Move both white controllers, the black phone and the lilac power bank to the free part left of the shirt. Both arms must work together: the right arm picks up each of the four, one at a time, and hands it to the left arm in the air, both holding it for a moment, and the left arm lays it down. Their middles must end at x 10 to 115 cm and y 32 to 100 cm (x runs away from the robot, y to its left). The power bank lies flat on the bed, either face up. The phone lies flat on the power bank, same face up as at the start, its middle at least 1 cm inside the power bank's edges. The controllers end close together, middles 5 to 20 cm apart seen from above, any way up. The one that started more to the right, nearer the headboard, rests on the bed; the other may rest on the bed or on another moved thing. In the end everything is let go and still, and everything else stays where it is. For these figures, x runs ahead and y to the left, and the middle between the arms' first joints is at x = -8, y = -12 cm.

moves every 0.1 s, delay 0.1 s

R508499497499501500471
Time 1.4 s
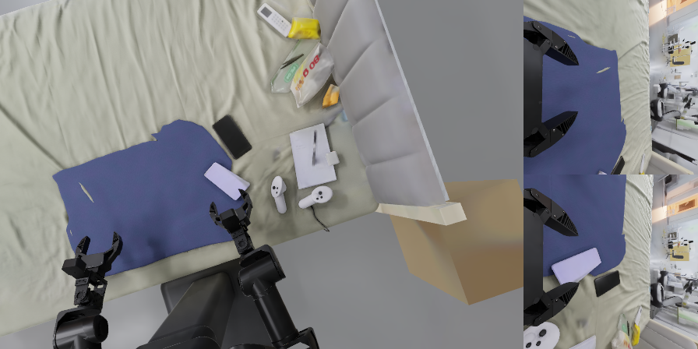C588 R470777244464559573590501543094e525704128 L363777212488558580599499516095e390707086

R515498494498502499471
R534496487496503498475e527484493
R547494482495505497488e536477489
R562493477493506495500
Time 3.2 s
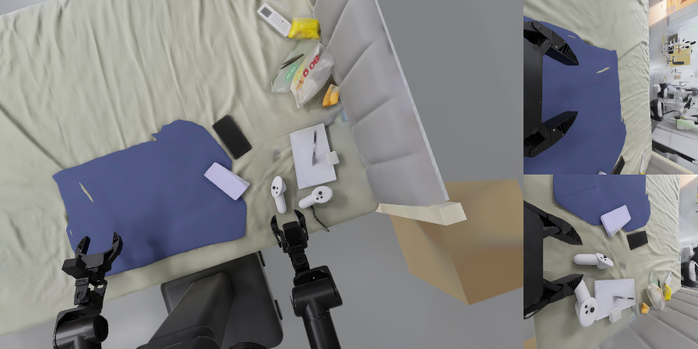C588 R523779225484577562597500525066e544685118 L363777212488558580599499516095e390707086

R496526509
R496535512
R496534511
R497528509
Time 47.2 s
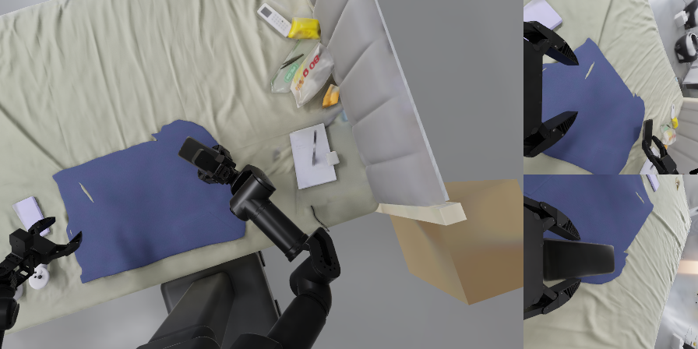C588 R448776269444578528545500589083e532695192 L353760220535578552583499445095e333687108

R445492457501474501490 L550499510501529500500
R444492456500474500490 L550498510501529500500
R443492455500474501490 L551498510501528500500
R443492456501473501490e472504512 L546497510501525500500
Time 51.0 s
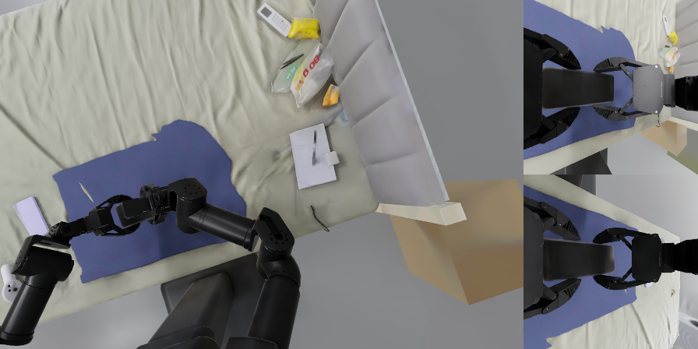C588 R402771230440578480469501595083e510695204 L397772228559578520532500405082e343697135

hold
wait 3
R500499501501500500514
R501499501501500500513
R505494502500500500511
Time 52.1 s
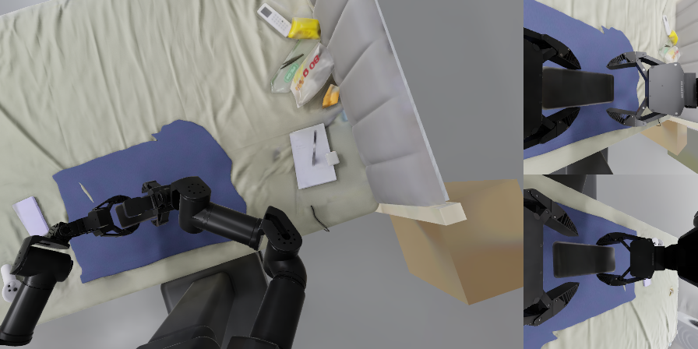C588 R411760234440578480469501595094e519691205 L392772226559578521534500406082e341695131

R530460509 L453497492500485500490
R522470506 L446500492500478500490
R514481504 L448501494500474500490
R507493500 L452503495500472500490
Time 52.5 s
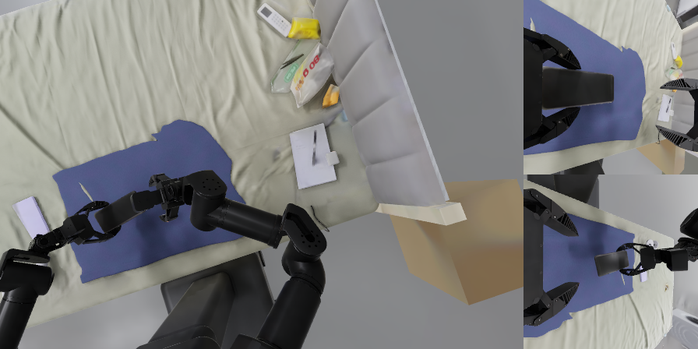C588 R418750236440578480469500595094e527686206 L374772224551578536558500419082e337693123

R504499500 L454503496500472500490
R502501498 L456503496500472499490
R502501498 L455503496500472500490
R502501498 L455503497500472500490
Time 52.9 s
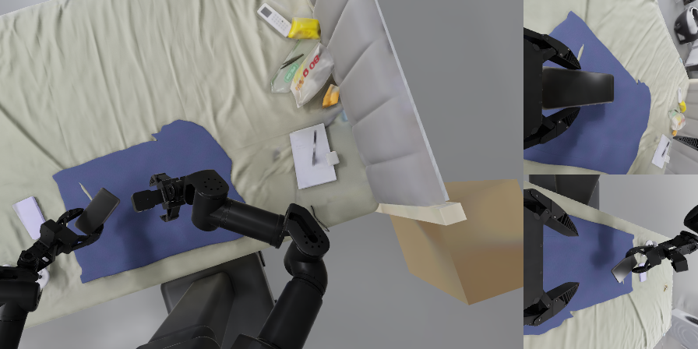C588 R418749236440578481469500595094e528686206 L354774223531579553586500449082e338694112

R501501499 L458502498500472499490
L457503498500472499490
L456502498500472500490
L455503498500472500490
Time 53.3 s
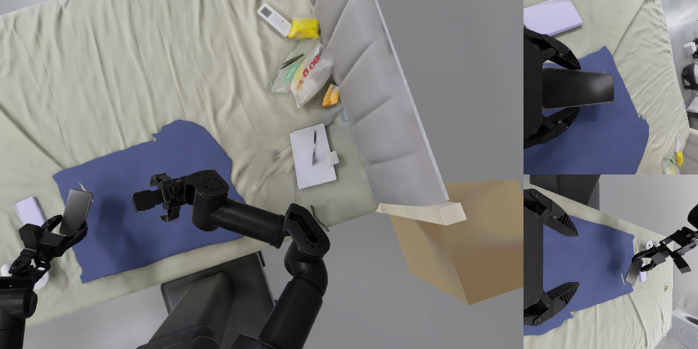C588 R419749236440578480469500595094e528686206 L336776222508579561599500487082e345698108

L454503498501472500490e528520504
L454503498501471500490e530520509
L454503497500471500490
L458501498500474499490
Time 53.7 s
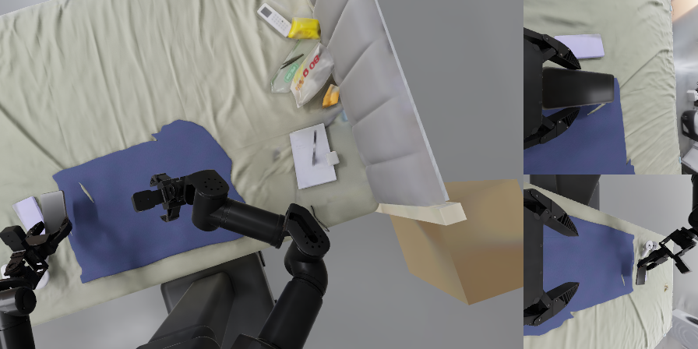C588 R419750236440578480469500595094e528686206 L318778220483579558596501527082e354705111

L462499500501477499490
L474500501501484500490
L483500501501489500490
L492499501501495500490
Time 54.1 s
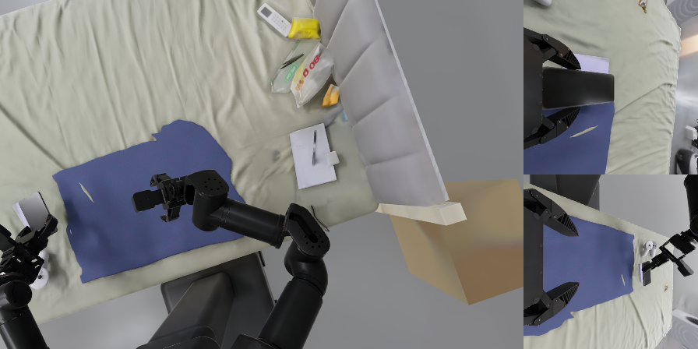C588 R419750236440578480469500595094e528686206 L307779220470579553587500550082e360709116

L496498501
L498498502
L498498501
L498498502
L498498501
hold
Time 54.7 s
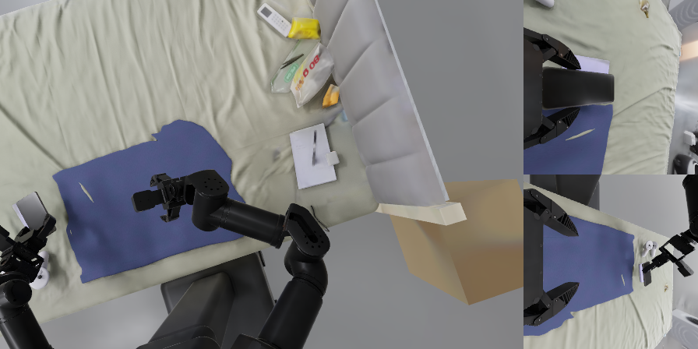C588 R419750236440578480469500595094e528686206 L306779220469579553586499551082e360709117

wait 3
L493502499
L486504498
L469511493
L459518491
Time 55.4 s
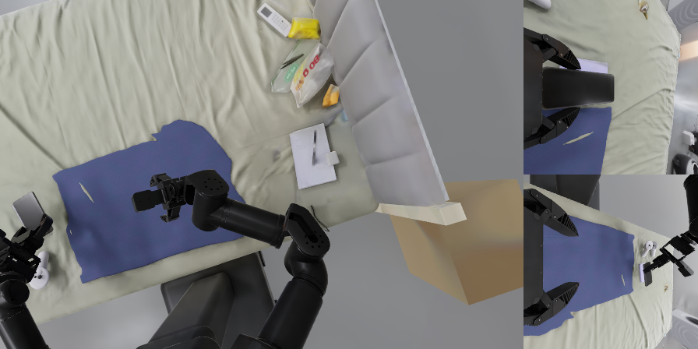C588 R419750236440578480469500595094e528686206 L301780220470578554587499550082e358708119

L460527490
L471533493
L487531496
L495525497
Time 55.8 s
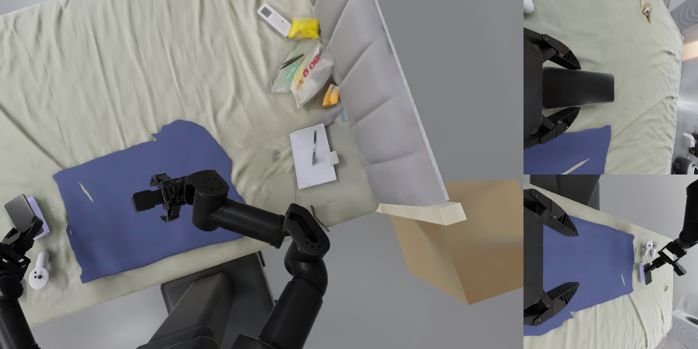C588 R419750236440578480469500595094e528686206 L287791217469579553586500551082e352705123

L501517500
L503513500
L502507500
L501503500
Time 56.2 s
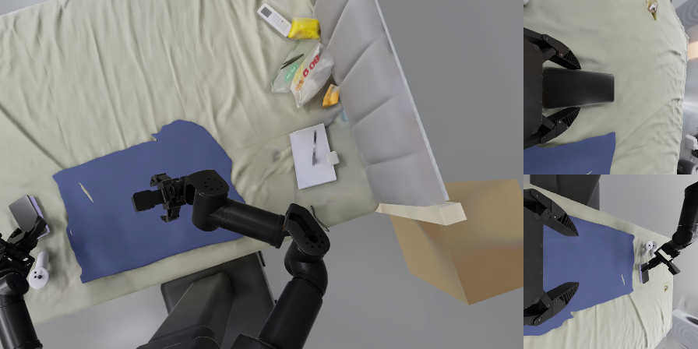C588 R419750236440578480469500595094e528686206 L287796217469579553586500551082e352705126

hold
L502501500
L502501500
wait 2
L501501500500500500514
L501501500500500500513
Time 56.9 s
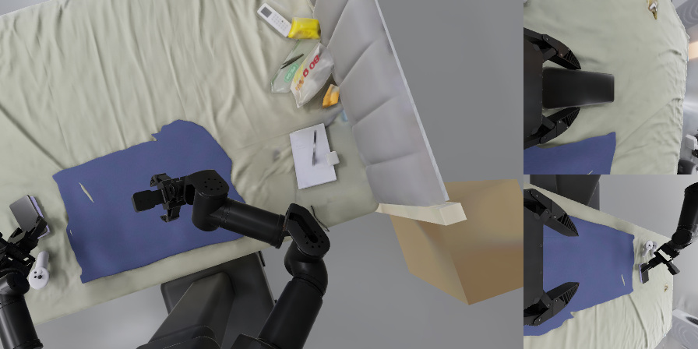C588 R419750236440578480469500595094e528686206 L287796217469579553586500551082e352705127

L500501500500500500512
L500501499499500500507
hold
hold
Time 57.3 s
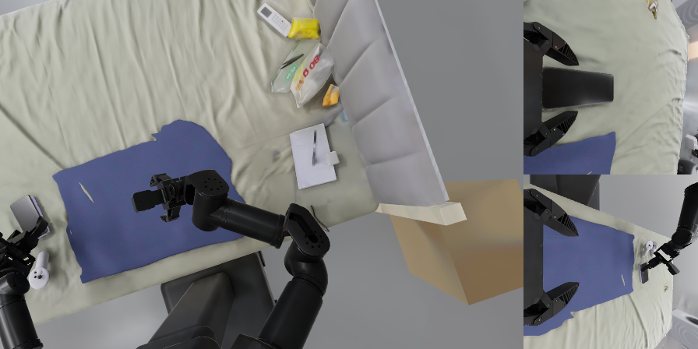C588 R419750236440578480469500595094e528686206 L287796217469579553586500551094e352705127

hold
hold
L501493498
L503487496
L504470491
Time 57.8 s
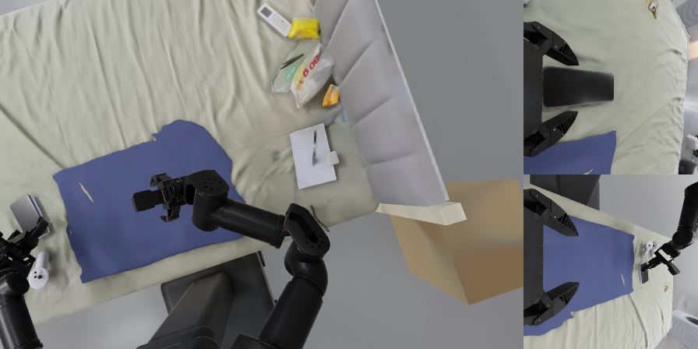C588 R419750236440578480469500595094e528686206 L288793217469579553586500551094e352705123

L506458486
L506450486
L507450486
L505463489
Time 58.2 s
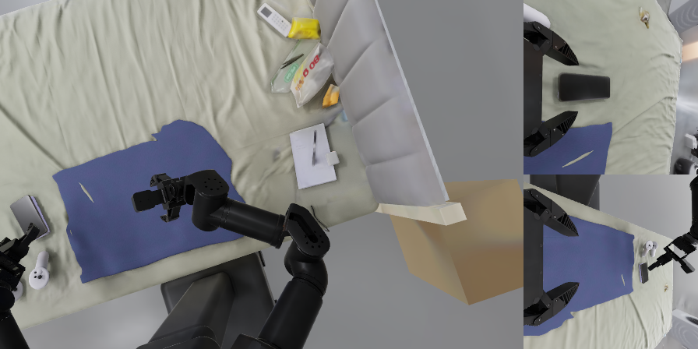C588 R419750236440578480469500595094e528686206 L292774211469579553586500551094e353705113

L502475493
L502491496
L500497499
hold
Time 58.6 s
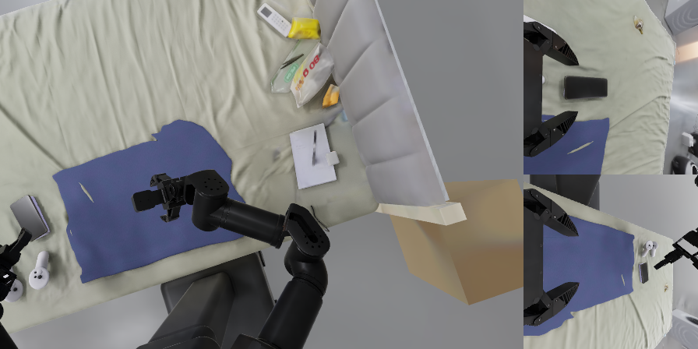C588 R419750236440578480469500595094e528686206 L292769210469579553586500551094e353704110

hold
hold
hold
hold
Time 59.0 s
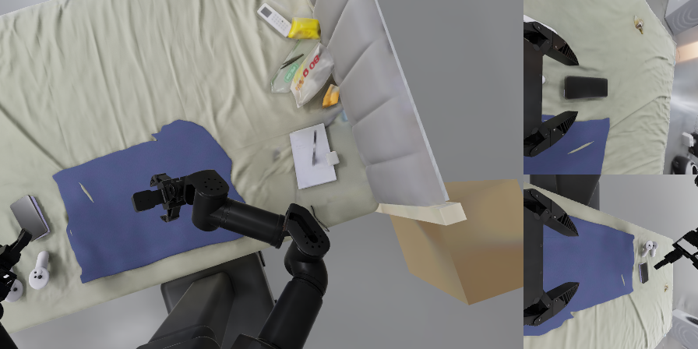C588 R419750236440578480469500595094e528686206 L292770210469579553586500551094e353704110

hold
hold
hold
hold
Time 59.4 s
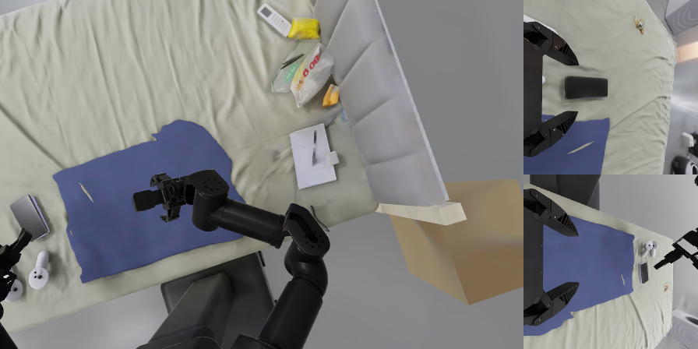C588 R419750236440578480469500595094e528686206 L292770209469579553586500551094e353704110

hold
hold
hold
hold
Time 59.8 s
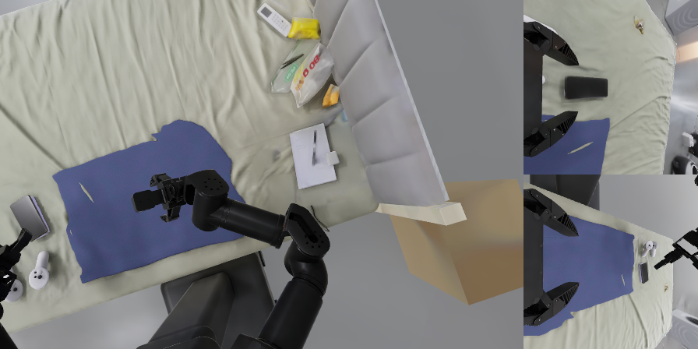C588 R419750236440578480469500595094e528686206 L292770209469579553586500551094e353704110

done
